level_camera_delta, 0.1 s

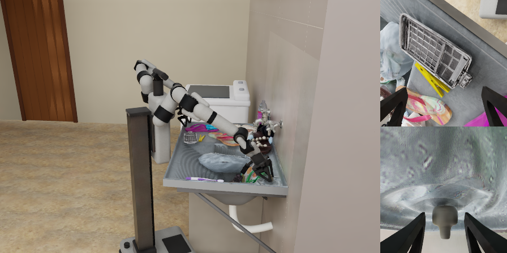R 381 774 1410, 55 80 -26, 42 0 91, 43. L -18 710 2003, 24 82 -52, -32 57 76, 82. Base. Camera 792, 0 34 94, 100 0 0

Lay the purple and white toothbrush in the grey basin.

R499499501500500500501 L500500500500500500501 B500500500
